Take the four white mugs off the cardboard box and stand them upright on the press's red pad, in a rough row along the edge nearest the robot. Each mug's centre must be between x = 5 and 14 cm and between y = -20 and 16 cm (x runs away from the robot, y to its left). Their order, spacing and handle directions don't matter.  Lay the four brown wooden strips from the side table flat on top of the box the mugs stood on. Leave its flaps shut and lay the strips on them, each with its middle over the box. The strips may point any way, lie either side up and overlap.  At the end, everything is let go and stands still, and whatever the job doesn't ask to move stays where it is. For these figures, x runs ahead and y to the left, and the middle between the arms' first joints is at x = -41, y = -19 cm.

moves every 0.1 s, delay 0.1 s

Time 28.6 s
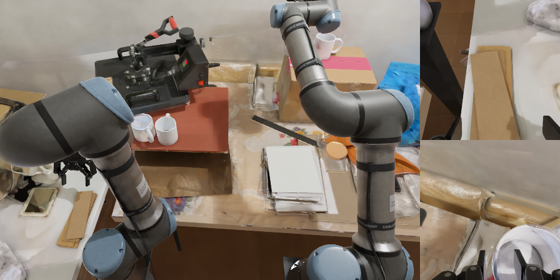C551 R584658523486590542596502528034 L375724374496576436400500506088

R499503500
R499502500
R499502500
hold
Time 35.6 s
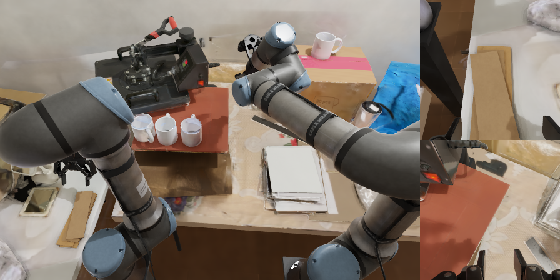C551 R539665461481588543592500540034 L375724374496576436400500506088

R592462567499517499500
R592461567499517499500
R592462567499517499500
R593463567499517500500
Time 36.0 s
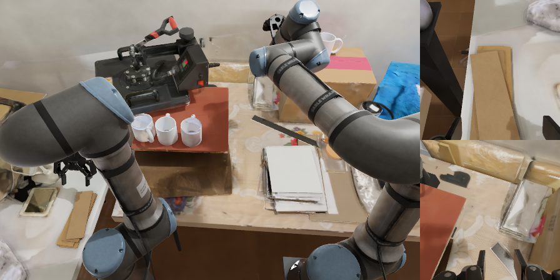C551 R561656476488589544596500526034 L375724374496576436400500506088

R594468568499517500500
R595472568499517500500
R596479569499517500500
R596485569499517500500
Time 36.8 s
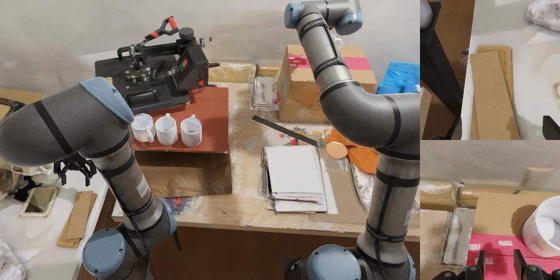C551 R605647508500590544600500499034 L375724374496576436400500506088

R536502524499506500500
R522500514500504500500
R512499507
R507499503
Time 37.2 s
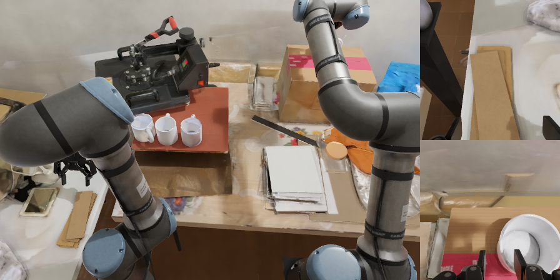C551 R614648514503590543600500494034 L375724374496576436400500506088

R504499501
R502498500
R502498500
hold
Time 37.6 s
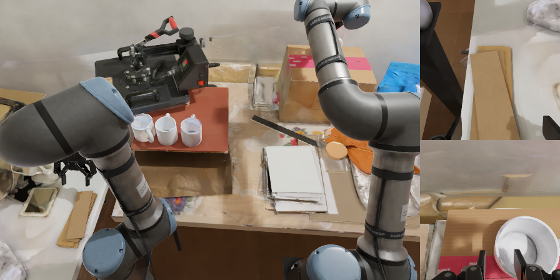C551 R615648514503590544600500493034 L375724374496576436400500506088

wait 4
R499504501
R499508503
R499511505499499500500
R499514506
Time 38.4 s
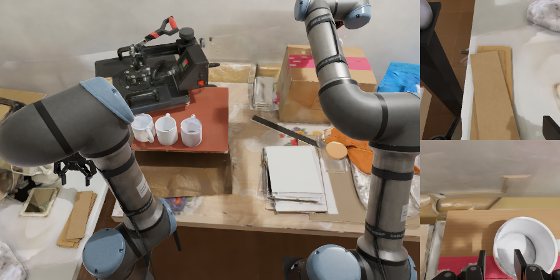C551 R615648514503590544600500493034 L375724374496576436400500506088

R499516507
R499512506
R499512506
R499512506
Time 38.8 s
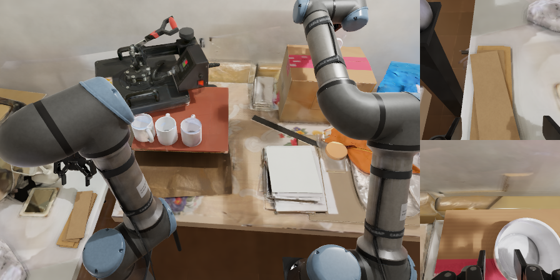C551 R615652516503590543600500494034 L375724374496576436400500506088

R500513507
R500515507
R500516507
R500516508
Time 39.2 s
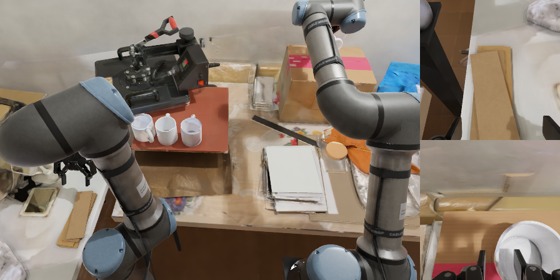C551 R615655517503590543600500494034 L375724374496576436400500506088

R500515507
R500512505
R499508503
R499506502
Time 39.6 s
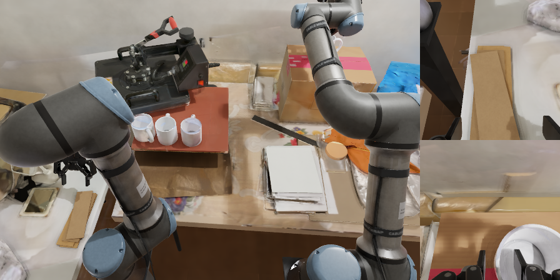C551 R615658519503590543600500494034 L375724374496576436400500506088

R499504501
R499503501
R499502501
hold
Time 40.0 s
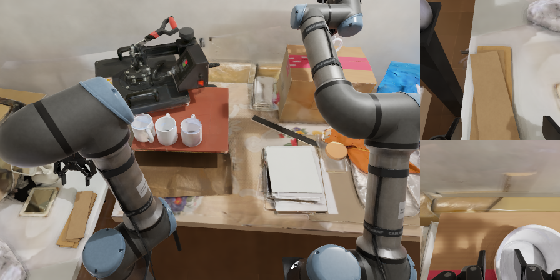C551 R615658519503590543600500494034 L375724374496576436400500506088

hold
hold
hold
hold
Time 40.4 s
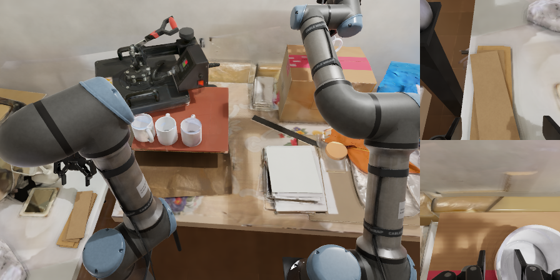C551 R615659519503590543600500494034 L375724374496576436400500506088

hold
R500498499500500500466
R500499499500500500466
R501499499500500500466
R501498499
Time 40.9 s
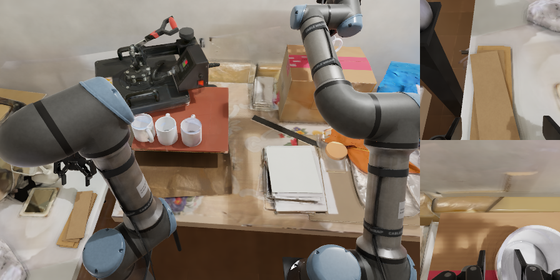C551 R615659519503590543600500494022 L375724374496576436400500506088

R500489499500500500478
R500480499500500500491
R492470492500498500491
R485463486501496500491
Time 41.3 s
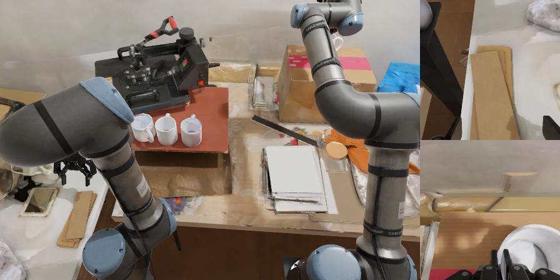C551 R615655518503590543600500494009 L375724374496576436400500506088

R465471469501491500491
R449476453502487500491
R435486440502483500491
R426493431502481500491
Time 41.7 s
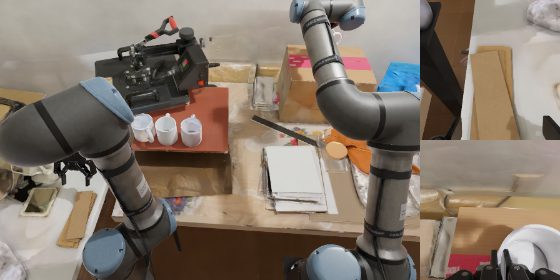C551 R605649511499590543600500502009 L375724374496576436400500506088

R421497426502479500491
R418499423502479500491
R417503422502478500491
R417506421502478500491
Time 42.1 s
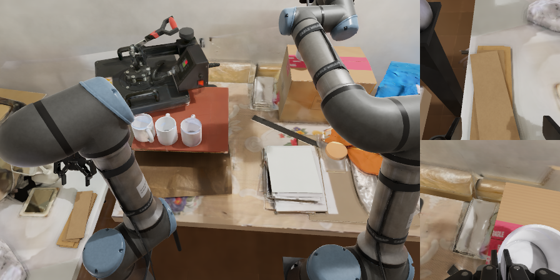C551 R588648496493590544599500517009 L375724374496576436400500506088

R418513422502478501491
R418519423502478501491
R420528424501478501491
R421534425501478501491
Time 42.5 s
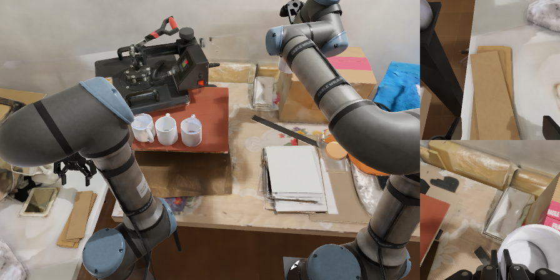C551 R565652476483589543593500537009 L375724374496576436400500506088

R422540426501478501491
R423543427502478501491
R424545428502478501491
R424546428502478501491
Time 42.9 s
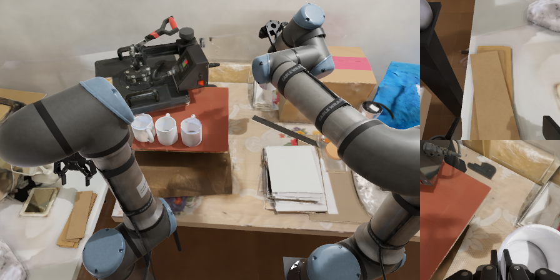C551 R546661459475588540584500554009 L375724374496576436400500506088

R425547428502478501491
R425547428501478501491
R425547428501478501491
R424547428501478501491
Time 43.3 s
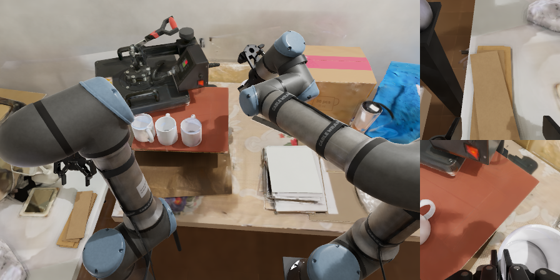C551 R527673442467588535573500568009 L375724374496576436400500506088

R426549430501479501491
R428550432501480502491
R441554444501484501491
R453557455501489501491
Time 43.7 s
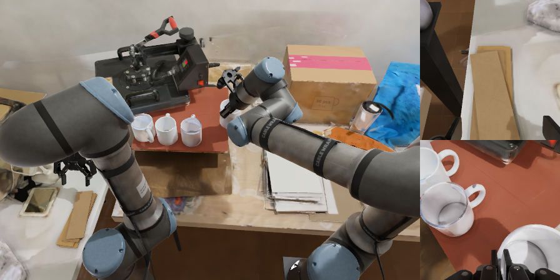C551 R509685426461587530560500580009 L375724374496576436400500506088

R469550470501493501491
R481543481500496500491
R490529490
R496518495
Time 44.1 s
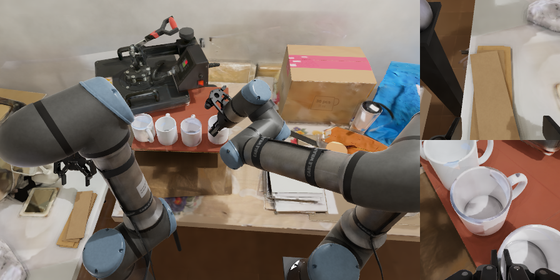C551 R501696419459587528555500583009 L375724374496576436400500506088

R498510498
R500506499
R500503500
R500502500
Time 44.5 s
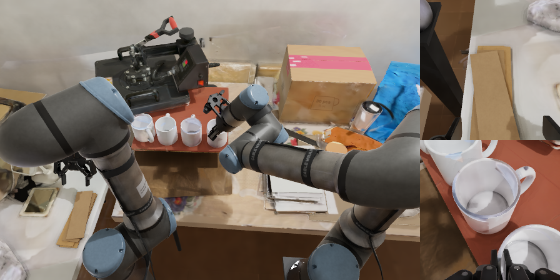C551 R501698419458587527555500584009 L375724374496576436400500506088

hold
hold
R500502500500501500520 L500501498
R501502500500501500520 L500503496
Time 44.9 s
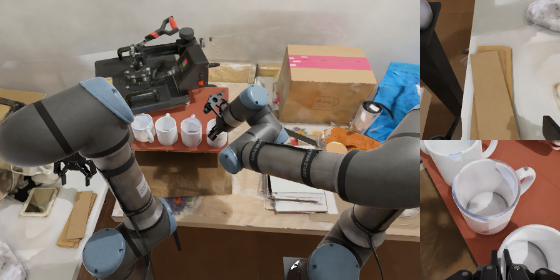C551 R500698419458587528555500584009 L375724374496576436400500506088

R501492499500500500520 L501506490
R501483499500500500520 L501509485
R506463498500502500512 L501513477
R511445498500503500500 L501517472
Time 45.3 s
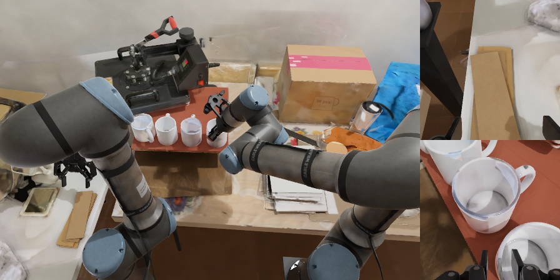C551 R501697418459587527555500583029 L375726372496576435400500506088

R534443492500509500500 L501519468
R556447486500515500500 L502520466
R577453480500521500500 L502521465
R592459475500525500500 L502521465501500500500
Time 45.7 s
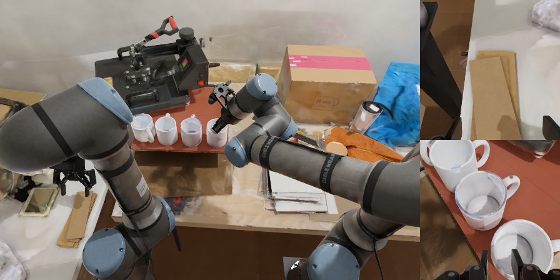C551 R509683416461587531562500578029 L375730364496576435400500506088

R600463473500527500500 L502522467
R605465471500529501500 L501522470
R607466471500529501500 L501522474
R608466470501530500500 L500521477
